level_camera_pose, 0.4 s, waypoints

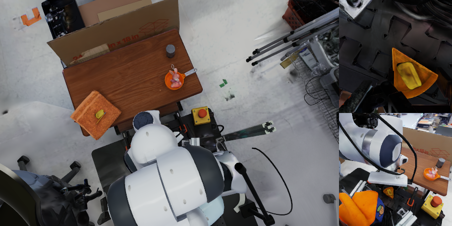R -48 1147 68, 11 99 -13, -69 -2 -72, 58. Camera 1154, 0 99 17, 100 0 0
R488787267511599487431498428058

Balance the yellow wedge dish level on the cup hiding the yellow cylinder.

R489774273510599487428498431018
